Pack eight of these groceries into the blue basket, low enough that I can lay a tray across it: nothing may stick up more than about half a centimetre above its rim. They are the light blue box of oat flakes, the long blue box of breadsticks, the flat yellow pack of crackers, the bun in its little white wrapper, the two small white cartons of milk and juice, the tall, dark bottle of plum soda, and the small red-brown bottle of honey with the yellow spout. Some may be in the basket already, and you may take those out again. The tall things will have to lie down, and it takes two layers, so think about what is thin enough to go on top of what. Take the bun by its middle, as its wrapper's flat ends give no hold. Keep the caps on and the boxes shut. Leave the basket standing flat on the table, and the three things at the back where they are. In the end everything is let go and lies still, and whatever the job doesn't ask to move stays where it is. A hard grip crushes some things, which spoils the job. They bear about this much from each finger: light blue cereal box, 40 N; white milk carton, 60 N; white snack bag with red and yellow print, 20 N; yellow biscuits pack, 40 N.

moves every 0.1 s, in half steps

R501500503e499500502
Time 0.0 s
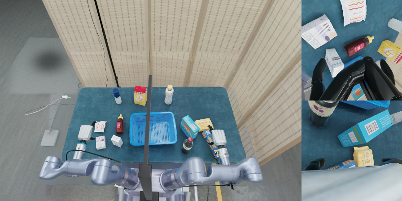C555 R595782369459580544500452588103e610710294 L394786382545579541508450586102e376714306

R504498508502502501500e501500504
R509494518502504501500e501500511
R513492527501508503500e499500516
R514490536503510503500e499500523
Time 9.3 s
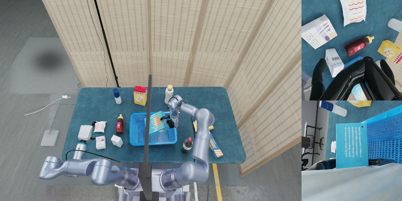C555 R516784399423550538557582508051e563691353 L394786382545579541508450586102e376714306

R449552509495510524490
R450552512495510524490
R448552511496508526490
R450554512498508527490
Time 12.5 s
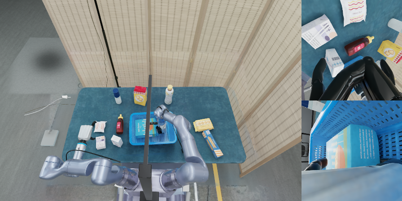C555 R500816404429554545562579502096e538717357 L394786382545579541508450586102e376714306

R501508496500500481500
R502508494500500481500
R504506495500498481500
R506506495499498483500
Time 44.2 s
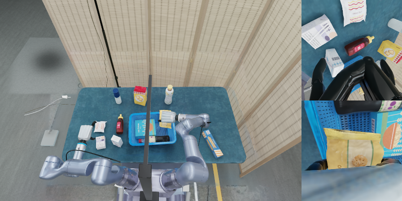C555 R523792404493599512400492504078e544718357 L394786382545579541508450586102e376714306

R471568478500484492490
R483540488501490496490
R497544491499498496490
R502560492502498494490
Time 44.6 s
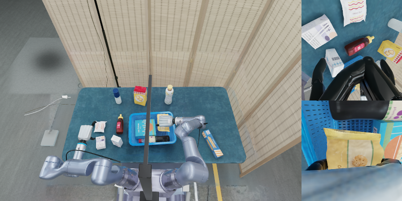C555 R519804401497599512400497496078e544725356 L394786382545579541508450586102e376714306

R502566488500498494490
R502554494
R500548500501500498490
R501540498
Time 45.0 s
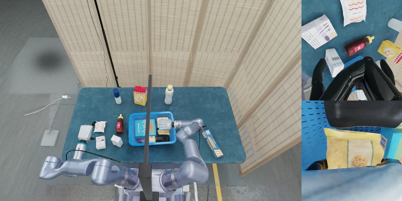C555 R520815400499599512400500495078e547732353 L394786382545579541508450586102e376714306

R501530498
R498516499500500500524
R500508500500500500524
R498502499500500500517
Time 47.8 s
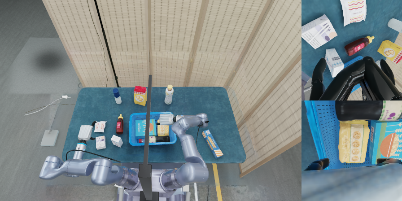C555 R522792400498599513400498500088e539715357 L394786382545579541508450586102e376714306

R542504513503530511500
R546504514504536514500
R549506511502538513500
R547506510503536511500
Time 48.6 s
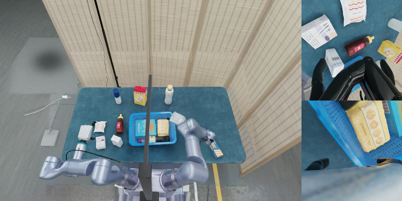C555 R541795403490598520415481549088e549719357 L394786382545579541508450586102e376714306

R546512500501538511500e528502498 L510506507500508506500
R549512498501538511500 L518510516500518515500
R547514496500540508496 L527516521499526518500
R546514493500540508500 L530520524499528523500
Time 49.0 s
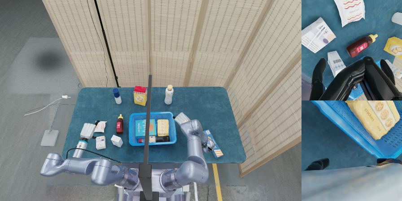C555 R551797403489597523434476571089e553720356 L398788385542584535525452584102e376714310

R547514491500538508500 L532522527499528523500
R547516489500538508500 L534522525499530523500
R546516487500538508500 L532522525499530523494
R546516485500538508500 L533522523499530523494
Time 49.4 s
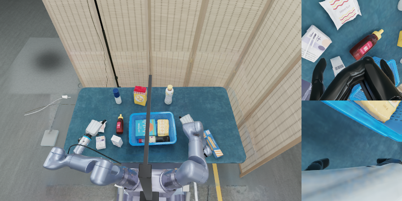C555 R559800401490596525454473584089e556722356 L404792390535589528546458578102e378715317

R547514483500538508500e525504493 L533524523499530523500
R545514483498538508500e525502493 L533524523499530523500
R548514481497540510500 L533524523499530523500
R548514479498540508500 L533524523499530523500
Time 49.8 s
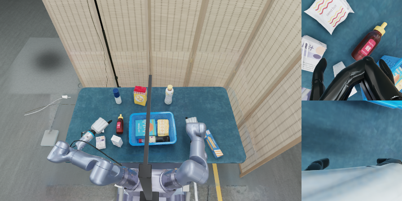C555 R570803397491596527484471594089e561723354 L411797395523595521570469564099e381715326

R547514477496540507500 L533526523499530523495
R545512476496538507500 L533526523499530523495
R547512477498538508500 L533526523499530525500
R548512473497538510500 L533526523501530525500
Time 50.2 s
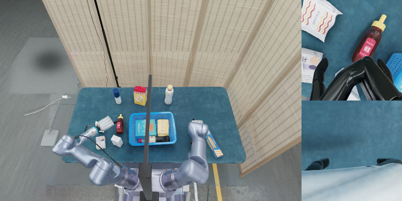C555 R579805392493596528512473596089e564723353 L417802400511598517587482547094e386715334

R546512472495540509500 L533526521501530523500
R544512472495540509500 L531528520499528523500
R542512471495538509496 L531528520499528525500
R544510467493538508500 L531528520501530525500
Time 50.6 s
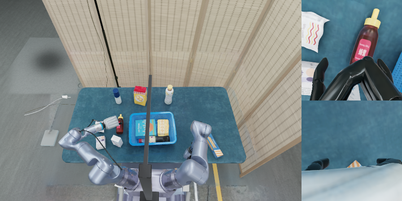C555 R588807387494596527539477589087e567721353 L424808404497599516596498528094e393716342

R543510469495538509500 L532528518501530525500
R541510469495538509500 L530530518499528525500
R542510467495538509500 L526526517500524521500
R539508468495538509500 L521522515500522519500
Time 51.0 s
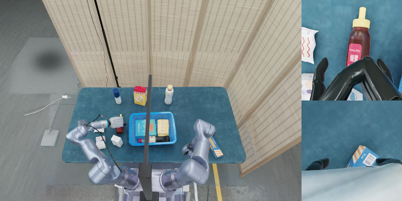C555 R596808382495596526560482578087e571719352 L429812408486597518599512512094e399717348

R539510468495538511500 L511514505498512512500
R537510469496538511500 L503504503
R537508468496538511500 L498502499
R532510470496536511500 L500502500
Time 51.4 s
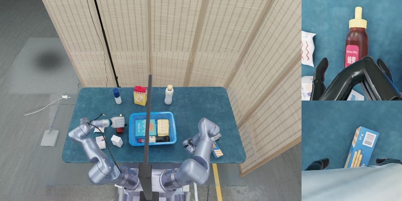C555 R605810375495597525582490556087e575715350 L430814409482597518598517506094e402717350

R520506481498524508500
R514506483498518508500
R516506482498520508500
R516506482498520506500
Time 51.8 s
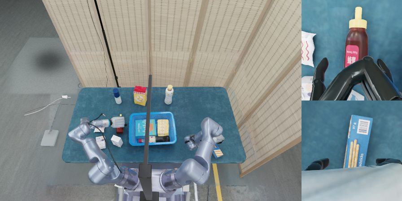C555 R609811372494597525590494543087e578712349 L430814409482597518598517506094e402717350

R510506486498516506500
R505504491499508504500
R504504493499508504500
R505506491498510506500
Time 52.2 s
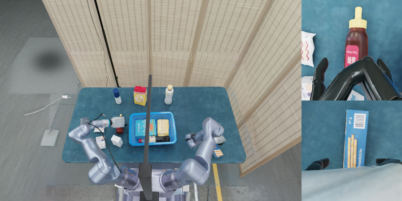C555 R610811370493597525593497536087e579711348 L430814409482597518598517506094e402717350

R509504490498512506500
R510504488499512504500
R505504491499510504500
R500504494
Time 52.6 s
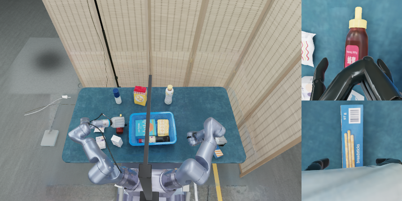C555 R612812368493597524595500530087e581710348 L430814409482597518598517506094e402717350

hold
hold
hold
L500514500
L500530500
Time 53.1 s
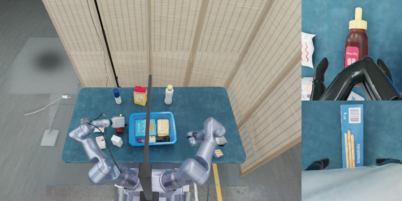C555 R612812368492597524596500529086e581710348 L430816409481597518598518506094e402719350

L500538494
L500538494
L501538496
L503538497
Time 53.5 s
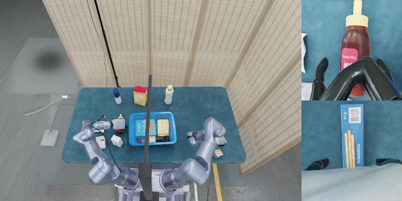C555 R612812368492597524596500529086e581710348 L430824409481597518598518507094e404728349

L501522496501500498460
L501506496501500498460
L501500498500500500460
L500500500500500500460
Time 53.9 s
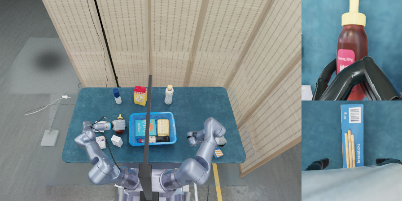C555 R612812368492597524596500529086e581710348 L430825409482597518598517507051e405731348

L501500498500500500460
L501500498500500500460
L500500500500500500460
L500482500
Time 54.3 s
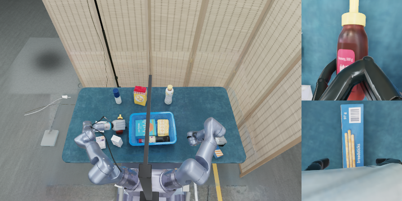C555 R612812368492597524596500529086e581710348 L430825409482597518598518507051e405731348

L500464500
L500452506
L501448511
L501466509
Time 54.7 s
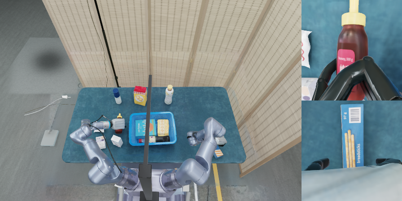C555 R612812368492597524596500529086e581710348 L430818407481597518598518506051e402721350

L501484509
L502494507
L503494505
L503494505
L503494505
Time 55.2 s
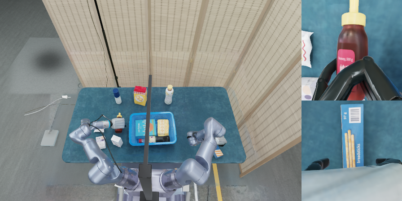C555 R612812368492597524596500529086e581710348 L430817408481597518598518506051e402720350

L501496504
hold
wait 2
L491488508501488496490
L483476516504478495490
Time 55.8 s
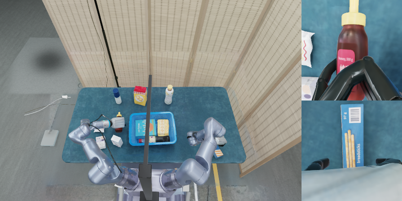C555 R612812368492597524596500529086e581710348 L429815409482597518598516511051e401718349

L472466523506470494490
L471460527505466491490
L479458527505464489490
L489456528505464489490
